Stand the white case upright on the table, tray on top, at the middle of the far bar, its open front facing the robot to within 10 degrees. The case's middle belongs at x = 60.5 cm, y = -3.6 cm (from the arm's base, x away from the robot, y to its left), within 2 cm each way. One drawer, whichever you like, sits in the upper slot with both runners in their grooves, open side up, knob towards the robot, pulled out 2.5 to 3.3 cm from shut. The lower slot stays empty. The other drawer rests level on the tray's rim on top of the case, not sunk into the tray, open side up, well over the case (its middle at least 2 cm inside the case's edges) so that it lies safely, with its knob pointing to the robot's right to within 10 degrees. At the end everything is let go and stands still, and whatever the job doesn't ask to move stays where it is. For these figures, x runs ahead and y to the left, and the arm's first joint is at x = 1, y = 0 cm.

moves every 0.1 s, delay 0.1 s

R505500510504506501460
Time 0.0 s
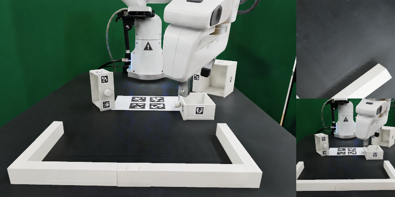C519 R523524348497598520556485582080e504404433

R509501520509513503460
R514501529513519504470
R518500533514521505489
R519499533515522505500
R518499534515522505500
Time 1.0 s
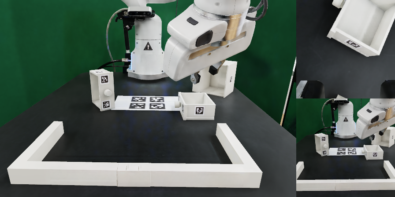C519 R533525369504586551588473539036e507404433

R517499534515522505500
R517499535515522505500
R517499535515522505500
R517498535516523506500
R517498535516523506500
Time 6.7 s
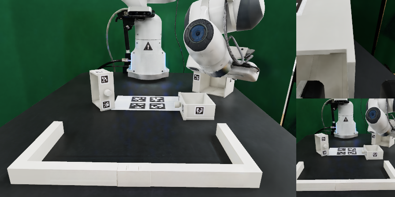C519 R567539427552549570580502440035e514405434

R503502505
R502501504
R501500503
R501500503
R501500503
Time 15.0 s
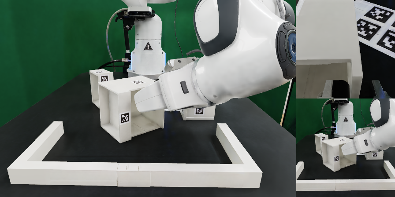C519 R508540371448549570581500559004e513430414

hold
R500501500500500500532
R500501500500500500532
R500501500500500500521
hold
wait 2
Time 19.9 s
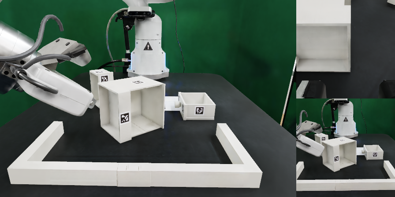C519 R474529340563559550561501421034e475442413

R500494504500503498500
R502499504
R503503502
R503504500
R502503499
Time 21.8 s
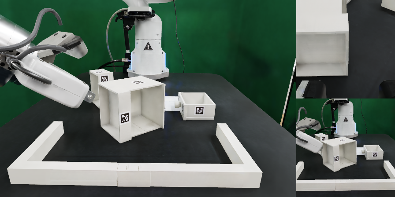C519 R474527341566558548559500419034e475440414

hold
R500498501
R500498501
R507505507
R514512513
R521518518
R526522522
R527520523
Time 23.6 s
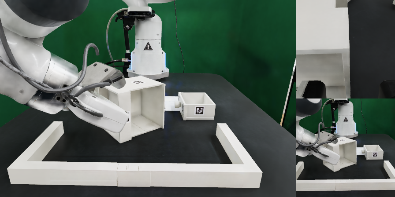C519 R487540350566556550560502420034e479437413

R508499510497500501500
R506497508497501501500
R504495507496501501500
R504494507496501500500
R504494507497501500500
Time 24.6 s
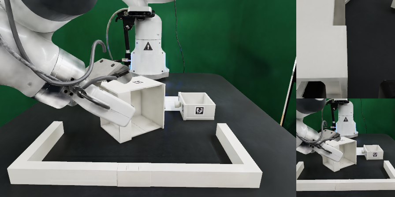C519 R489539352566559548559499419034e480432415

R500505504
R500504501
R499502498
R500501497
R500501497
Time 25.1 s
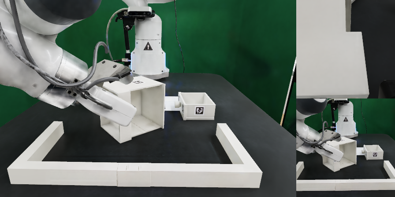C519 R489540353566558548559500419034e481431415

R499501497
R499501497
R499501497
R499501497
R500502498
R500502499
R500503499
R500502500
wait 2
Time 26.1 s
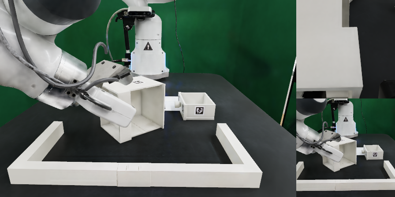C519 R489540353566558548559500419034e481432415

hold
hold
hold
R500499501501500500466
R500499501500500500466
R500499500500500500482
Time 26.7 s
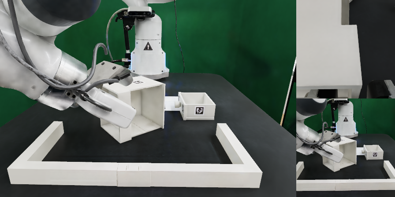C519 R489540353566558548559500419003e481432415

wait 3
R500481500498497499498
R500462500495495499498
R501455500490489497498
R501452502485485496498
R501455505482481496498
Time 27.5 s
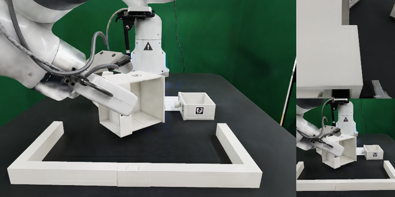C519 R489534351565559548563493423003e481430416

R502461508481480495498
R502465511481479495498
R502467512480479495498
R501469511480480496498
R501470510479480496498
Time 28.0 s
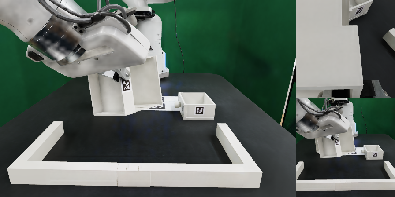C519 R490520349558566548579469447004e483420421

R500473510479480496498
R499476510479480496498
R499480510479480496498
R498484510479480496498
R498488511479480496498
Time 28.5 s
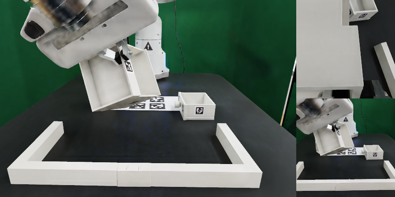C519 R490512349553573544585453477004e485413426

R498490511479480496498
R498492511479480496498
R498492510479480496498
R498492510479480496498
R498492510479480496498
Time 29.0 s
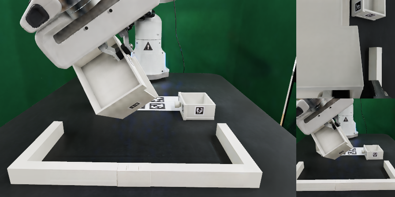C519 R491511348550579536582443510004e485408430

R498493510479479496498
R498493510478479497498
R498494509478480497498
R499494509478480497498
R500494510479480496498
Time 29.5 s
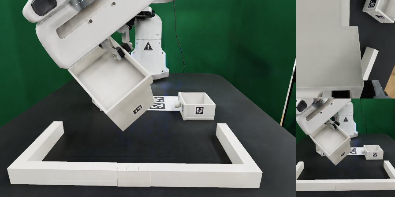C519 R491510348548583528571445544004e485405434

R500494509479480496498
R501495509478481495498
R501496508478481495498
R502498508478481494498
R502499508478481494498
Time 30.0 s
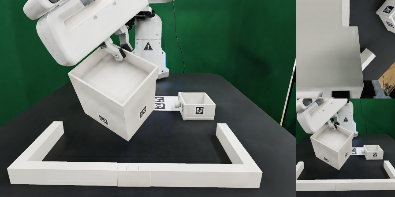C519 R491511348548585520554453570004e485402437

R502500507478482494498
R502501507478482495498
R502501507478482495498
R502501507478482495498
R502501507478481495498
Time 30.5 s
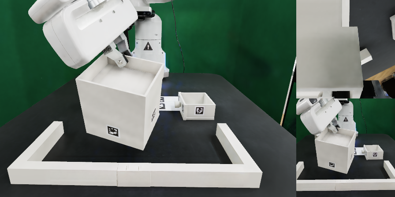C519 R491514348553584509528472592004e483402438

R502501507478481495498
R502506506479482495498
R502512506479482495498
R501517505484488497498
R501520504490493498498
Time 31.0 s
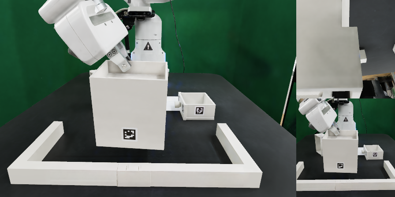C519 R492518349558581502504494600004e481402439

R501520502494497499498
R501518501496498500498
R501514500496499500498
R500511500497499500498
R500509499497500500498
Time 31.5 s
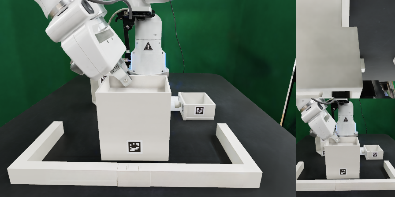C519 R492524349559581502501497600004e479405437

R500509499496500500498
R500509499496500500498
R500507499496499500498
R500504499497499500498
hold
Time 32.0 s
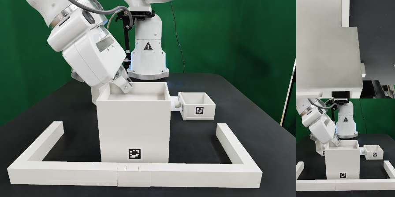C519 R492527350559581502501497600004e478406435

R500500498497500500498
R500499498497500500498
R500499498497500500498
hold
hold
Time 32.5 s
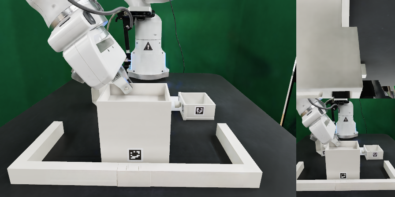C519 R492527349558581501500499600004e478406435

hold
R500501502
R500501503
R501501502
hold
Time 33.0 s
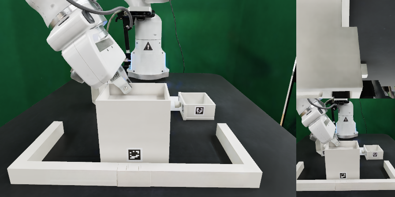C519 R492527349559581500501500600004e478406435

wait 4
R499502498
R499504497
R499506495
R499507495
R500509494
R500510493
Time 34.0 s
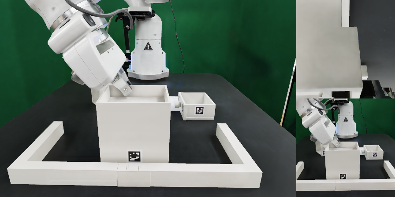C519 R492529349558581500501500600004e477406435

R500508493
R500505493
R500503493
R500502493
R500502493
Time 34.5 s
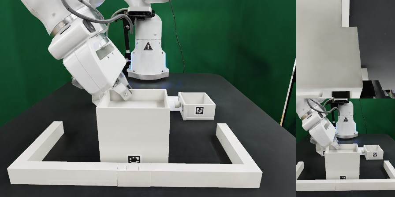C519 R492530349559581500501500600004e477408434

R500502494
R500502495
R501502496
R501501498
hold
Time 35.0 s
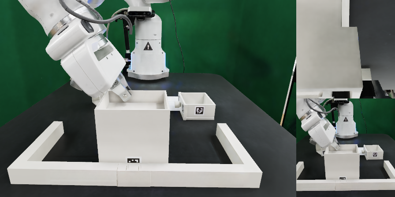C519 R492530347559581499501500600004e477408433

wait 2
R500501500500499501538
R500501500500499501538
R499501501501499501526
R497501503501500501507
R496501504
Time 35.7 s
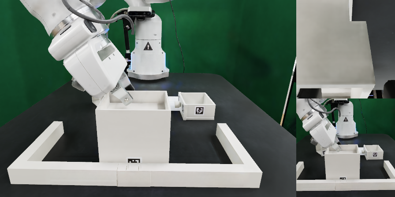C519 R493530347559581499500501600040e477409433

R497500503
R499500503
R490485503
R480470503
R484465515500500503500
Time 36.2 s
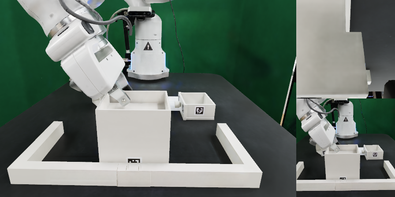C519 R491530347558581500499500600040e477407434

R491464529500501506500
R507474542500501508500
R519486552501501509500
R524494552500501510500
R527499551500502511500
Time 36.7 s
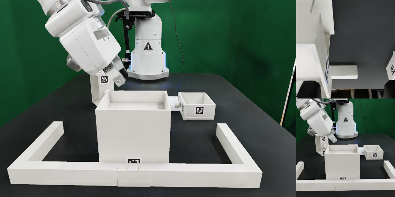C519 R491524357553585502498500600040e481401441

R528501550499502511500
R527500548499503510500
R527499548499503510500
R526498548498504510500
R524497547498504510500
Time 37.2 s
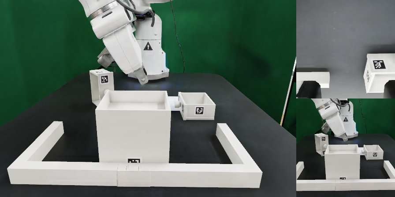C519 R500527370545589503496498600040e488395447

R524497548498504510500
R522497546498504510500
R519496542498504509500
R514495535498503508500
R510498528498503507500
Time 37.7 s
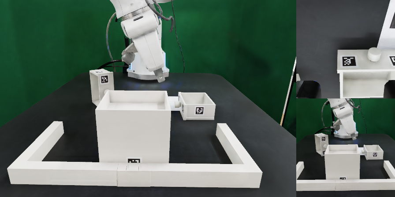C519 R510530385536593504495498600040e495391453

R508500522498504505500
R506503518498504504500
R505503515498504504500
R504503513498504504500
R505503512498504503500
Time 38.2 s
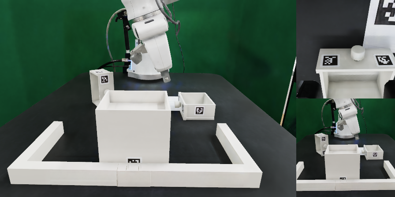C519 R513532390532595503495498600040e498390454

R505504511498504503500
R505505511498503503500
R504505510498503503500
R503504508499503502500
R501503506499503502500
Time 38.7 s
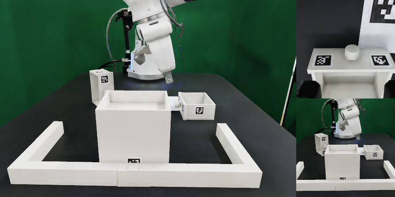C519 R515533392530595502496499600040e498390454

R500502505499504501500
R500502505499504501500
R500502505499504501500
R500501505
R500501503
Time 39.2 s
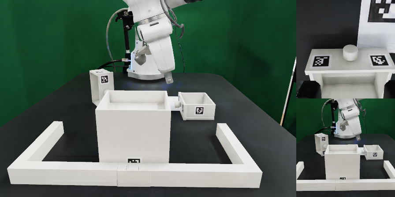C519 R515534393530595501498499600040e499390454

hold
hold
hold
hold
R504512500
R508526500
